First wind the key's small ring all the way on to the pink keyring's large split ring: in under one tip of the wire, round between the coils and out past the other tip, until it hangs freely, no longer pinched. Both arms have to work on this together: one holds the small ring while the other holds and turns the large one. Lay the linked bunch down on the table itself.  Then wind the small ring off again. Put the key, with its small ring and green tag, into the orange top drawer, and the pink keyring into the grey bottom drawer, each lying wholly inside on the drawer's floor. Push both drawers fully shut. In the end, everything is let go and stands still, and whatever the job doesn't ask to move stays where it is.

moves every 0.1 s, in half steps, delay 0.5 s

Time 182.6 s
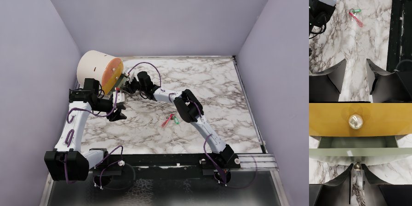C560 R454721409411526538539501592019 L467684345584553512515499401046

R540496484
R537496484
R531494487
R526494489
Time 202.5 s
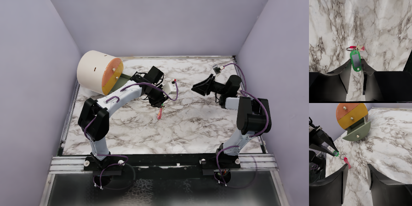C560 R555691390409501541536552578043 L509702368556583504514495401022

R439496453494494503500 L506416503509554472490
R447500459491496503500 L507420499509538472490
R458502465494498503500 L507426493511524473490
R477498478 L518426496513516473490
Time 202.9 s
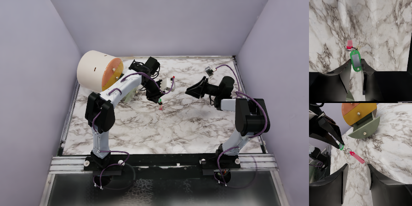C560 R544692383406502533528554579043 L506697372556581486487492401022

R482496481497502503500 L528432504515512472490
R485494484 L534440507513510473490
R484494480 L535442508516508474490
R482494478499500501500 L537444509516506474490
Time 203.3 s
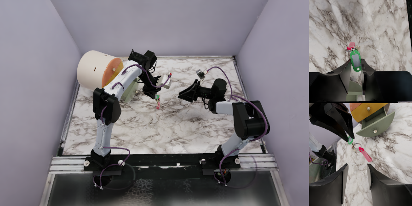C560 R534692377404502527523557579043 L502694374554580473469489405022

R486494480 L537442509516506474490
R488494484 L534444509516506474490
R489496486499502501500 L528450506515504478490
R491498484 L518466502509502486490
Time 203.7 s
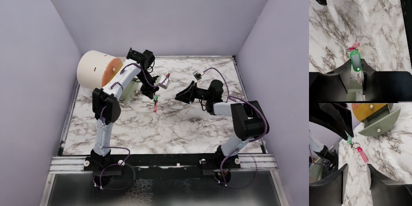C560 R530693375403503526522558578043 L501692373553579471467488406022

R496498487 L510478499506502492490
R500498489 L504486499
R503496492 L501494499
R505496490
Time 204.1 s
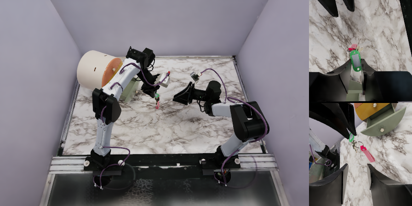C560 R527692373403502524521558579043 L504688374559576473465494407022

R505498490
R505498490
R503498492
R502496496
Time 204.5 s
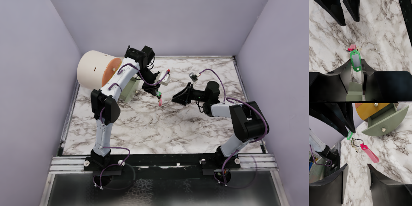C560 R526692373403502524521558578043 L506685374562574474464498407022

R500498500
hold
hold
hold
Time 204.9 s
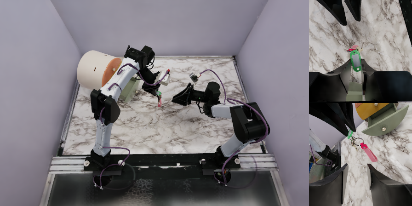C560 R527692372403503525522559578043 L506685374562574474464498407022

hold
hold
hold
R487502510504504499494
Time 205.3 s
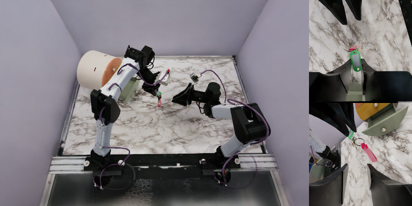C560 R527692372403502526522559578043 L506685374562574474464498407022

R474500519509510497494
R461500529513514496488
R458498540516518493488
R459498550519522493488
R463496554519522493488
R473502547516520493488
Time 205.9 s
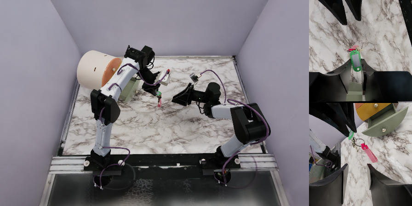C560 R525692372404502526522558578038 L506685374562574474464498407022

R479504542511516495490
R481502538507510496495
R481500535506506497500
R484498529506504497500
